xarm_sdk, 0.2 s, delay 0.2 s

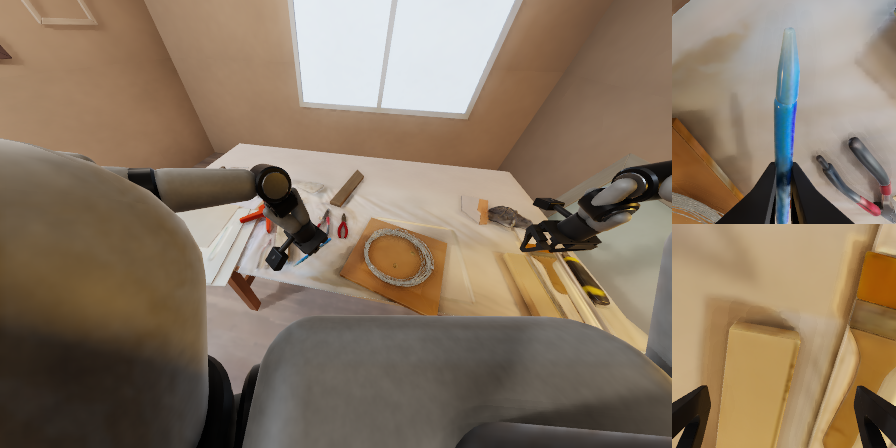R 386 -512 77, 16 0 -99, 0 -100 0, 77. L 385 120 69, 18 -19 -97, 70 71 -1, 7. Base. Camera 64 60 502, 70 0 -72, 1 -100 1
right.set_servo_cartesian([386.3, -512.1, 77.4, 179.9, -9.0, -0.1])
right.set_gripper_position(725)
left.set_servo_cartesian([385.0, 119.8, 68.7, -179.5, 15.1, 135.4])
left.set_gripper_position(71)
base.move(0.0, 0.0, 0.0)

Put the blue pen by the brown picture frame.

right.set_servo_cartesian([386.5, -512.2, 77.4, 179.8, -9.0, -0.2])
left.set_servo_cartesian([379.1, 95.9, 33.8, -179.0, 14.9, 132.5])
left.set_gripper_position(0)
base.move(-0.1, 0.0, 0.0)
